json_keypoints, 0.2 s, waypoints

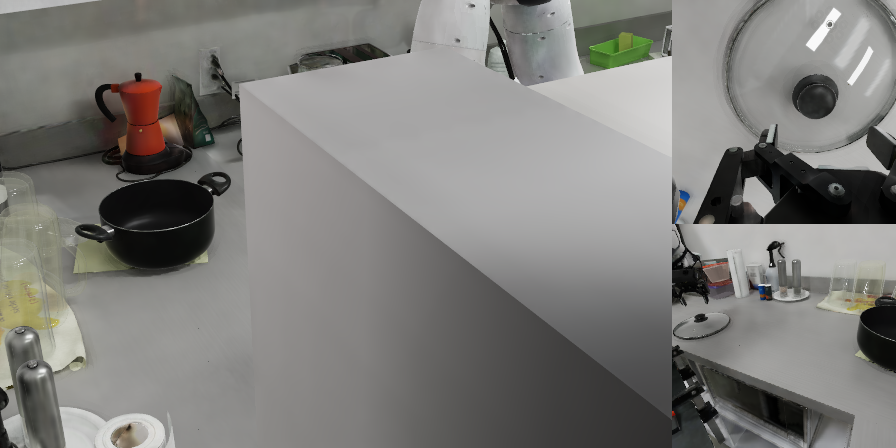R 350 332 102, 10 16 -98, -83 55 0, 87. Camera 570 1456 1025, -11 -87 -48, -99 13 0
{"arm": {"points": [337.0, 313.0, 219.9, 394.2, 302.2, 102.0, 305.0, 361.7, 102.1]}}

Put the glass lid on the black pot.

{"arm": {"points": [334.6, 310.0, 211.7, 387.1, 302.3, 93.8, 306.9, 355.6, 93.9]}}
